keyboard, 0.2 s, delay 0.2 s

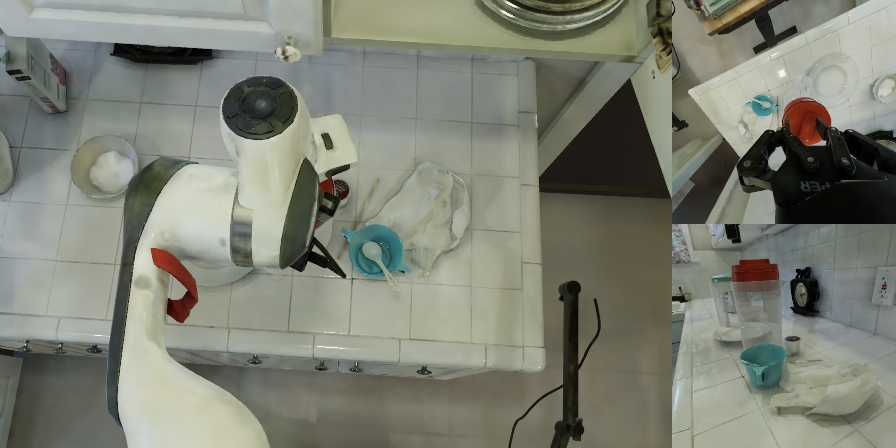R -57 860 274, 3 100 4, -90 1 43, 51. Camera 1378, 0 96 27, 100 0 0

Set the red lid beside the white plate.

> f1 w8 e1
